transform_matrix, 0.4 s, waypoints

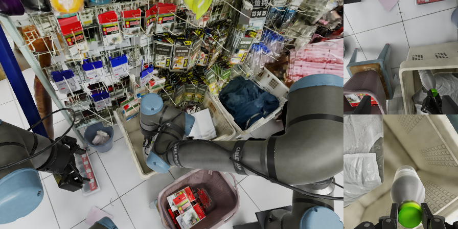R 448 81 389, 0 1 -100, -94 33 0, 32. L 285 294 615, 6 -34 -94, 99 17 0, 88. Camera 65 124 1239, 51 -17 -84, -17 -98 9
right matrix: -0.331 -0.944 0.000 0.448 -0.943 0.331 0.011 0.081 -0.010 0.004 -1.000 0.389; gripper: 0.032
left matrix: -0.156 0.986 0.059 0.285 0.926 0.167 -0.339 0.294 -0.344 0.002 -0.939 0.615; gripper: 0.088

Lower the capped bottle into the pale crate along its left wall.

right matrix: -0.333 -0.943 -0.003 0.448 -0.943 0.333 0.008 0.080 -0.006 0.006 -1.000 0.283; gripper: 0.000
left matrix: -0.155 0.986 0.060 0.286 0.926 0.166 -0.338 0.294 -0.343 0.003 -0.939 0.615
